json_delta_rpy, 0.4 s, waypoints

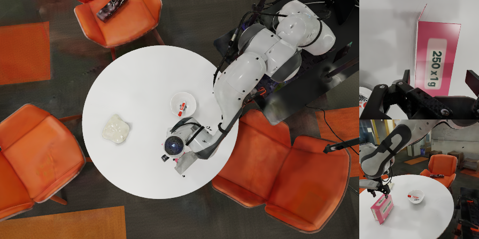R 721 113 147, 1 -1 -100, 99 17 1, 88. Camera 726 174 1297, -10 -15 -98, -84 54 0

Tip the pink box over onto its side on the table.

{"arm": {"position": {"x": 7.4, "y": 6.6, "z": -5.4}, "rotation": {"roll": 0.1, "pitch": 0.7, "yaw": -1.9}}}
